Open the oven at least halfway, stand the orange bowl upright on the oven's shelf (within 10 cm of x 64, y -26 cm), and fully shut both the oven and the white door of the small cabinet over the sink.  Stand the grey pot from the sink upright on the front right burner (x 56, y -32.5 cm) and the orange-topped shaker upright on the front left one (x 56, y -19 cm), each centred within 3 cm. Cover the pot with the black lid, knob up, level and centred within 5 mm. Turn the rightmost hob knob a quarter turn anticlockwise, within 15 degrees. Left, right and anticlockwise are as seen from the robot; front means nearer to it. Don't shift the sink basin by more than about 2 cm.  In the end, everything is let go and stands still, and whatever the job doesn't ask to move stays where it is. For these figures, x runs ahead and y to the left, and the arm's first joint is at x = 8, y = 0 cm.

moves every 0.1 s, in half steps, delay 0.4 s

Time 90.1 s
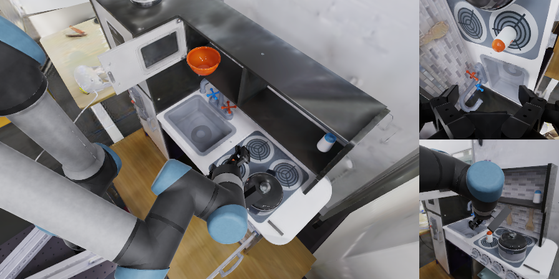C558 R511658343504560580425555463084

R436418609502506524500
R438418609501506522500
R437418607504508524500
R442428610503510520492
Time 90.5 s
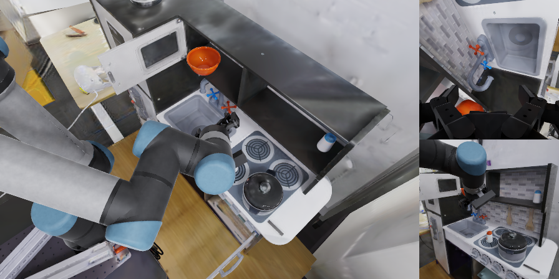C558 R501643363499558581415543469084

R446438613503512518492
R461464605501514510475
R476486595503518504482
R487502573500516500473
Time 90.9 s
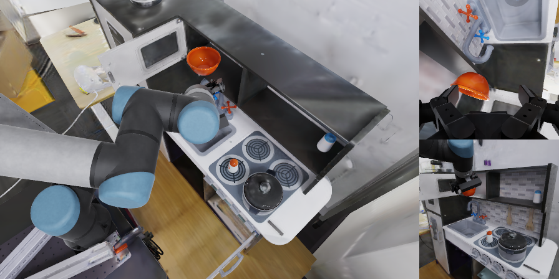C558 R490629382494557582408530473084

R491506558500514502487
R494504529500506502490
R498504512
hold
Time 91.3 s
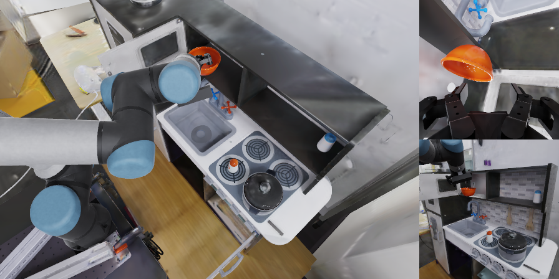C558 R483623401499556583405525482059

hold
hold
hold
R495504507500512500496
